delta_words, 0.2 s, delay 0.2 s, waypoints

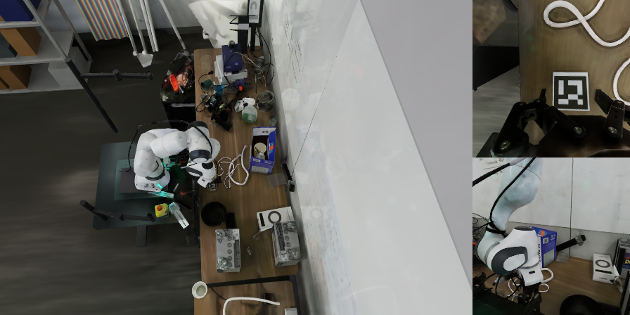R -189 2018 803, 0 100 0, 99 0 15, 85. Camera 2053, -1 89 45, 100 1 0

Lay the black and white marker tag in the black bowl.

R right 2 down 23 near 4 tipaway 0 open 1
